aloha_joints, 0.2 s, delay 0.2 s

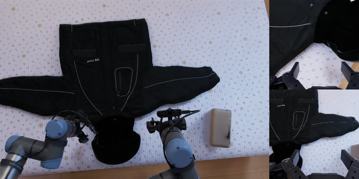R joints -72 -53 -112 -77 81 14, 370 -366 427, 49 -1 -87, 1 -100 1, 87. L joints -107 -85 -119 -57 83 39, 385 14 180, 9 -16 -98, -85 -53 1, 88. Camera 221 -215 1497, 25 -4 -97, -8 -100 2
[-1.874, -1.488, -2.085, -1.001, 1.449, 0.689, 1.00, -1.261, -0.929, -1.949, -1.343, 1.420, 0.245, 1.00]

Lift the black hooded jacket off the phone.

[-2.264, -1.685, -2.136, -0.850, 1.533, 0.681, 1.00, -1.261, -0.929, -1.949, -1.343, 1.420, 0.245, 1.00]
